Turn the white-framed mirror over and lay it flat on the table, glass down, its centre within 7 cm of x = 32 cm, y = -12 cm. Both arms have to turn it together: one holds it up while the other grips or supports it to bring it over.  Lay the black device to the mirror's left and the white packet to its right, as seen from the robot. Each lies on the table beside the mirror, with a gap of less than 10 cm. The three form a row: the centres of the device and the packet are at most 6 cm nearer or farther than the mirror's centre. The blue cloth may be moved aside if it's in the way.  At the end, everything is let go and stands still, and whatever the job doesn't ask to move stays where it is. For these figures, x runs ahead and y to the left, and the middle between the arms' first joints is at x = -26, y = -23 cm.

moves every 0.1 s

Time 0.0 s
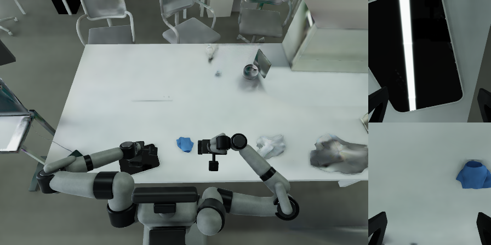C558 R538739367501595530400501500089e598702294 L444768365501600499502499400089e391681311

L498509512499496500500
L496517523497491500500
L495521528496489499500
L498523522494490498500
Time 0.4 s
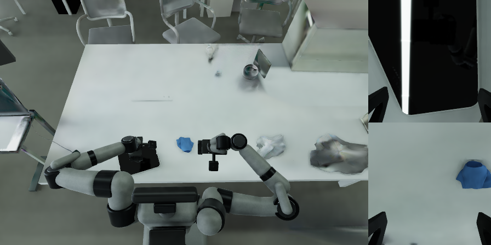C558 R538739367501595530400501500089e598702294 L442774375501600498513498401089e392687317

L498523524494490499500
L498522524495490499500
L500523521496491499500
L500524517496492499500
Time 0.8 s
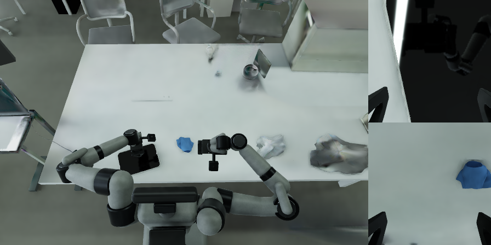C558 R538739367501595530400501500089e598702294 L439782385502600493526493404089e396696324

L501522513496494499500
L502519506498497499500
L502516503
L501515500
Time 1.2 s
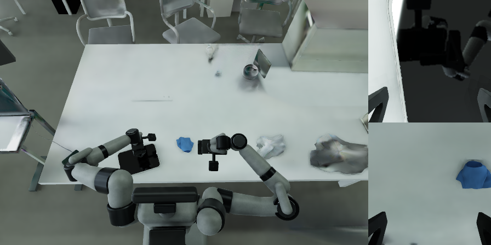C558 R538739367501595530400501500089e598702294 L439790387503599490531489405089e399701327

L500513502
L500508502
L500506502
L500506502
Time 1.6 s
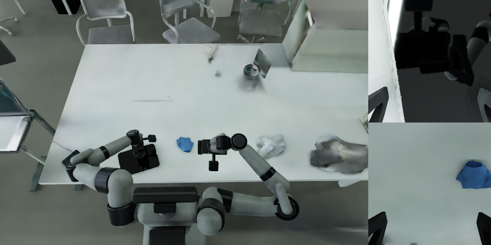C558 R538739367501595530400501500089e598702294 L439793387503599490531489405089e400703327

L500507502
L500505502
L500505502
L500506502
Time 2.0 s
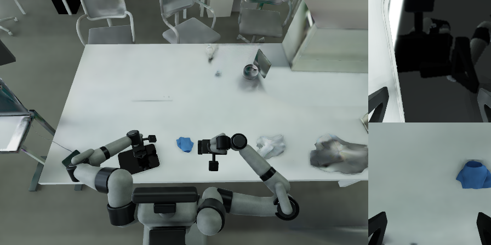C558 R538739367501595530400501500089e598702294 L439794387503599490531490405089e400704327

L500507501
L500506500
L500505499
L500505499
L500506499
L500506499
L500505499
L500505499
L500505499
L500506499
L500506499
L500505499
L500505498
L500505498
L500505498
L502503493
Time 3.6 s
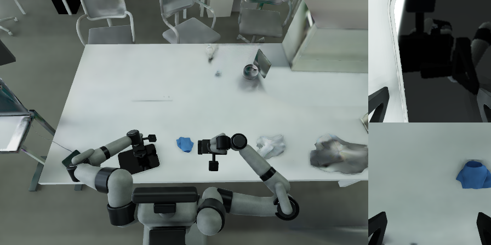C558 R538739367501595530400501500089e598702294 L439794388503600491531490405088e400704328

L503501487
L503501473
L503499463
L499500458
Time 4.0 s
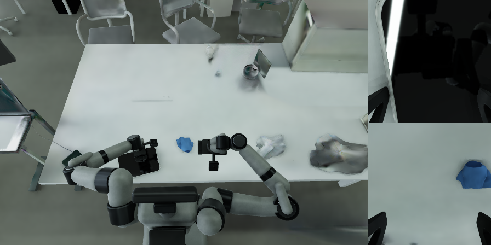C558 R538739367501595530400501500089e598702294 L442794379503600492529492405088e397704323

L497501459
L498501465
L499502469497499500500
L499502472497498500500
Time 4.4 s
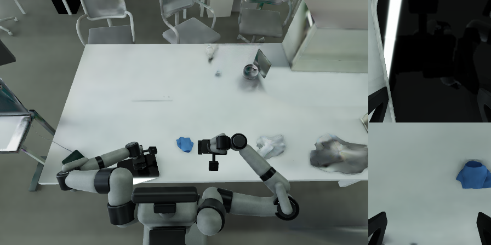C558 R538739367501595530400501500089e598702294 L442794369503600493529492405088e393703318

L499502479497499500500
L499502486
L498501496
L497500502
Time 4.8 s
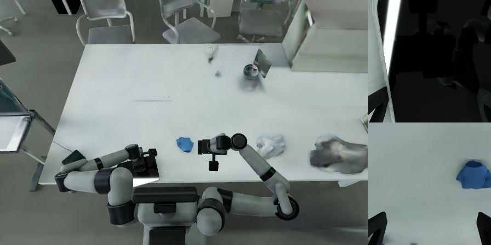C558 R538739367501595530400501500089e598702294 L442794367503600492530492405088e393702317

L496489502498499499500
L496479503
L497478496498495494500
L500481493498491489500
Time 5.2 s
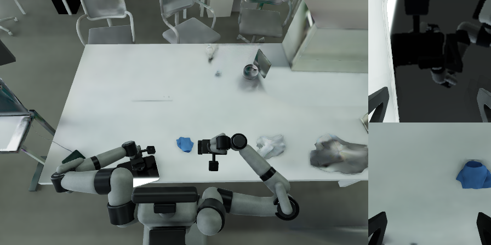C558 R538739367501595530400501500089e598702294 L441787367509599491534488407088e391698314

L496490487498488487500
L496498477496488485500
L497498478496487484500e490474478
L494495481497487485500e493469480
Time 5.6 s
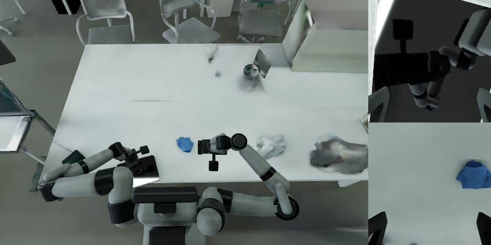C558 R538739367501595530400501500089e598702294 L442786359533594490544475414088e386691306

L494494483497487485500
L492493488498487486500
L494495485497486486500
L494496483497486486500
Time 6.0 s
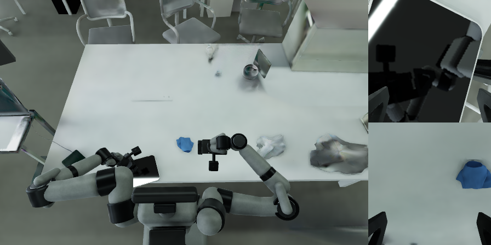C558 R538739367501595530400501500089e598702294 L441783355552585496551465422088e385682300

L495495482497487485500
L494495484496487485500
L495495483496487484500
L496494483497487484500
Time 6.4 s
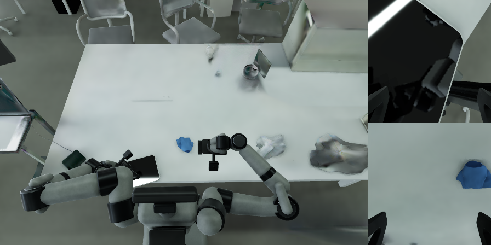C558 R538739367501595530400501500089e598702294 L440781349571570506555449434088e386675295

L496494482496487484500
L496495484495487485500
L496495485495487485500
L496495484494487485500
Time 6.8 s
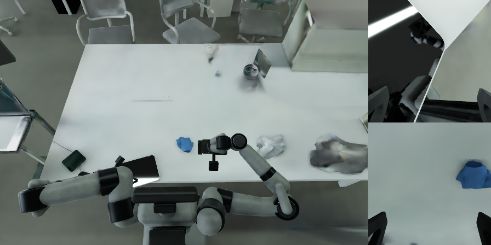C558 R538739367501595530400501500089e598702294 L439779342583553516553434447088e386673293

L494496484493487486500
L493497484492487486500
L493498484491487487500
L493498484490487487500
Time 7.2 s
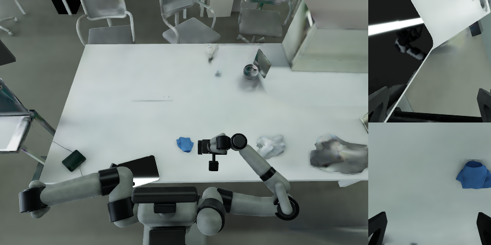C558 R538739367501595530400501500089e598702294 L437778335588539526547419465088e387674292

L493498485490487486500
L492498485490487487500
L492498484490487487500
L493497484491487486500
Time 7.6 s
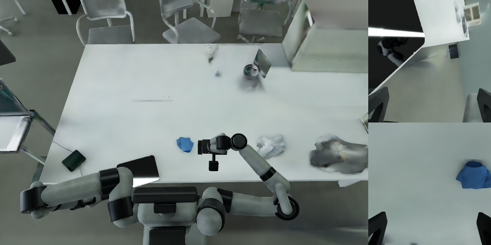C558 R538739367501595530400501500089e598702294 L434778329589526538534408483088e386676292

L492499484491487487500
L493500485490487487500
L492503489492486487500
L492507492493485488500
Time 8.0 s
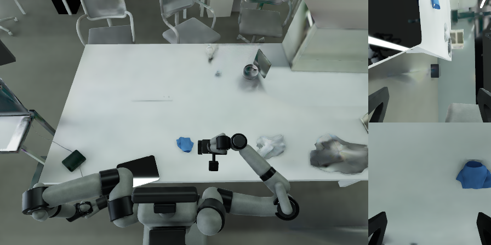C558 R538739367501595530400501500089e598702294 L430779324584517552520402499088e386679292

L494512496495484489500
L494515500497483490500
L494519503499483492500
L495519505501485494500
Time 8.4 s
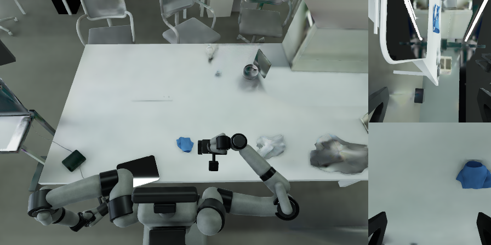C558 R538739367501595530400501500089e598702294 L427786323572510569507400506088e385689292

L496515506501487495500
L498507504501493497500
L497505505502494498500
L495506507502493498500
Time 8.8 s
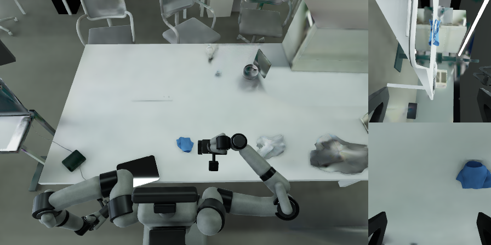C558 R538739367501595530400501500089e598702294 L426790324564507576503400506088e385695291

L496508506501493498500
L498505505501495498500
L496504505502495499500
L496503505502495499500
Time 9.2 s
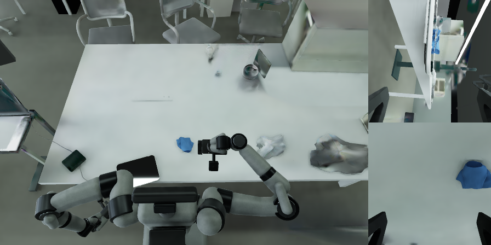C558 R538739367501595530400501500089e598702294 L425793325559505580500400506088e385699291

L497503504501495498500
L497503504501496498500
L497503504501497499500
L498501504
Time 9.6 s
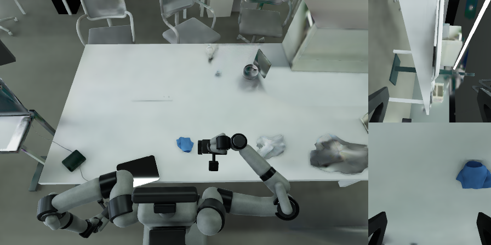C558 R538739367501595530400501500089e598702294 L425794326556504583499400506088e385701290

L498499504
L497499503
L497498503
L498498503
L498498503
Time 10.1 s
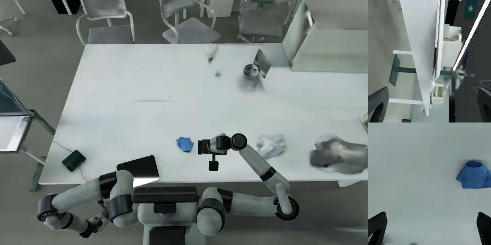C558 R538739367501595530400501500089e598702294 L425794326556504583499400506088e385702290

L499498503
L499499502
hold
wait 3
L506500510500500500484
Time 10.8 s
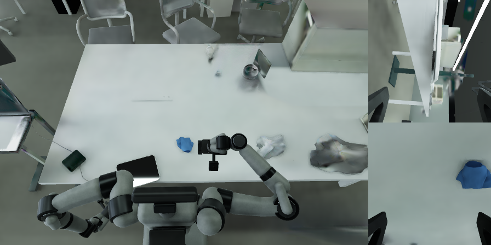C558 R538739367501595530400501500089e598702294 L424794327555503583499400505085e385702290

L511500520500500500484
L515500526500499500474
L516499528501500500484
L510500515500500500491
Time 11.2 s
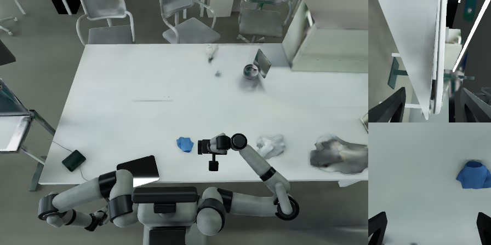C558 R538739367501595530400501500089e598702294 L428794334555503584499400505054e386702291

L504500506
L502501500499500500460
L501501500499500500460
L501501500499500500460
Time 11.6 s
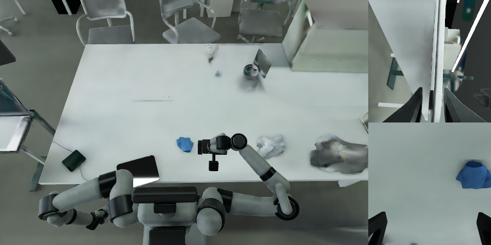C558 R538739367501595530400501500089e598702294 L429794336555503584498400504014e386703291

L501501500499500500479
L501501500500500500493
L501501500499500501494
L500501499499500500494
L501485503501503502494
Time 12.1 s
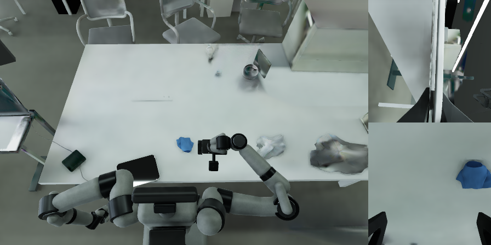C558 R538739367501595530400501500089e598702294 L430793337555503584498400504007e385701291

L500469507503505504494
L503462513505509506494
L505463519508511508494
L511470525510513509494
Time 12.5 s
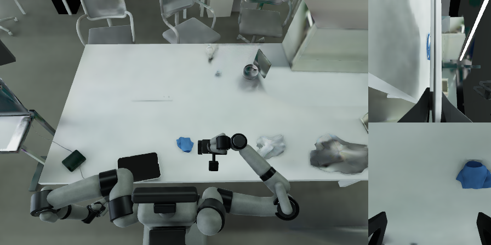C558 R538739367501595530400501500089e598702294 L431783341563506577508400501006e385690292

L516474528511515509494
L517477530512515510494
L518476530512516510494
L518477529511516510494
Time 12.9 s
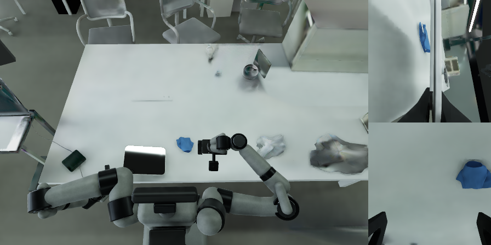C558 R538739367501595530400501500089e598702294 L437775352577508564522404486006e385686294

L518478529511516509494
L519477529511516509494
L521478528511516509494
L521477528511517509494
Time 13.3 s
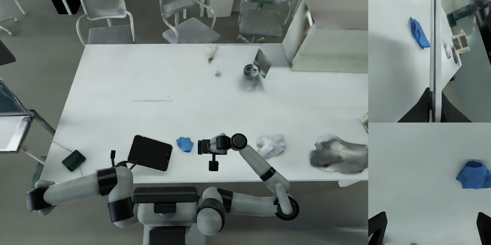C558 R538739367501595530400501500089e598702294 L442769363587514548532411469006e385684296

L520478528511517509494
L520478527510516510494
L519479528510516510494
L517479527511516510494
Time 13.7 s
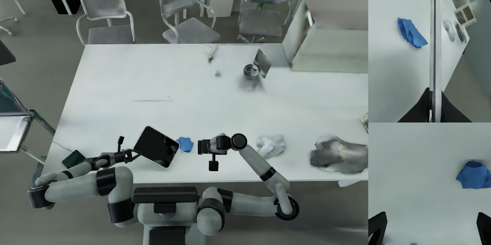C558 R538739367501595530400501500089e598702294 L450762374593523530536420451006e385685300

L517479526511516509494
L514481523510516510494
L513482522510516510494
L512480520510516510494
